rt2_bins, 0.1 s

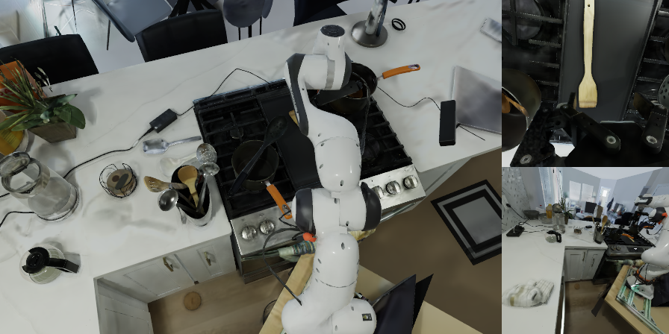R 366 -605 215, 1 1 -100, 54 84 1, 82. Camera 138 176 1236, 25 -39 -89, -85 -53 0

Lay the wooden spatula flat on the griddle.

0 128 128 128 128 128 128 8
